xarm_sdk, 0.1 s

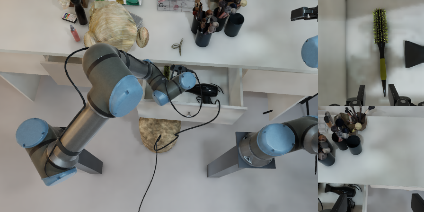R 376 -509 431, 49 1 -87, 1 -100 0, 87. L 363 -62 -125, 34 22 -92, -7 -96 -26, 35. Camera -224 -8 1129, 35 -1 -94, 2 -100 2
right.set_servo_cartesian([376.5, -508.8, 430.7, -179.8, -29.3, 0.4])
right.set_gripper_position(846)
left.set_servo_cartesian([362.6, -62.4, -125.3, -164.1, -17.9, -9.3])
left.set_gripper_position(342)

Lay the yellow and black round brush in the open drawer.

left.set_servo_cartesian([362.8, -62.2, -135.2, -164.0, -17.2, -9.0])
